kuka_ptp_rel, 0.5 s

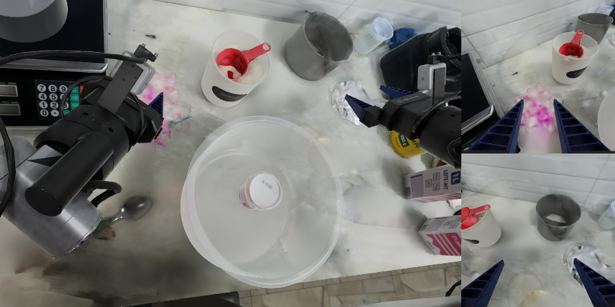R joints 1 -49 -12 -127 -52 61 -85, 434 -309 204, 77 24 -60, 29 -96 -1, 103. L joints -6 57 -22 -131 26 36 66, 418 142 184, 74 -48 -46, -56 -83 -3, 45. Camera 152 196 708, 26 -33 -91, -8 -94 32

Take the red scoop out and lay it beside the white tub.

L: PTP_REL {A1 -22.57, A2 1.28, A3 -13.34, A4 13.16, A5 18.27, A6 -3.74, A7 11.04}
L: GRIP(44.0)
